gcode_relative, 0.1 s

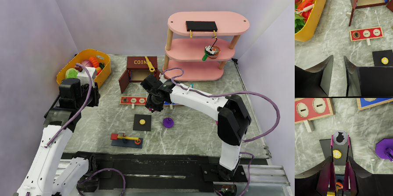R 289 25 105, 43 12 -89, -21 -95 -23, 31. L 271 277 233, 86 -13 -50, -15 -99 1, 18. Camera -144 44 846, 55 1 -83, 2 -100 1

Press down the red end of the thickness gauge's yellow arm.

T1 G91 G1 X3.4 Y7.0 Z-5.4 A-2.2 B-3.2 C1.5 S27.4
T2 G91 G1 X0.0 Y0.0 Z0.0 A0.0 B0.0 C0.0 S18.0
